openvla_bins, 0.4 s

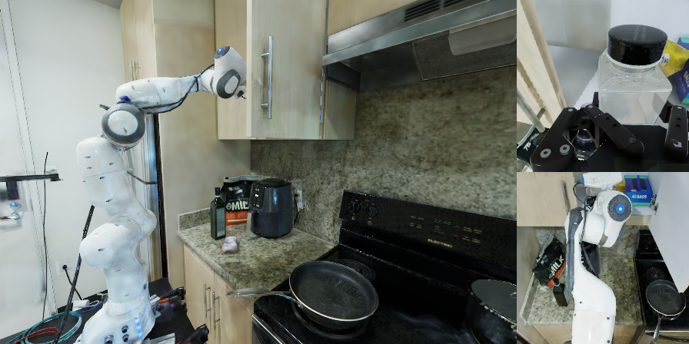R 55 -339 1024, 56 30 77, 79 8 -60, 74. Camera 576, 1 -99 -15

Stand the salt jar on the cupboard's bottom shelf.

149 133 152 128 128 128 100
